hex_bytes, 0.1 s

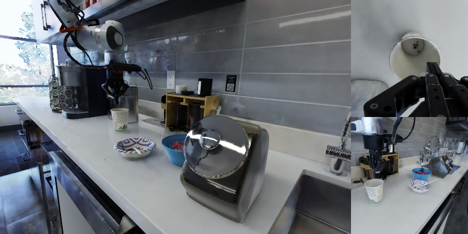R -281 125 854, -2 100 2, -72 0 -70, 4. Camera 280, 1 22 98, 100 -3 0

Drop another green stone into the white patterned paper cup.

7F07EC81C805808800FF5
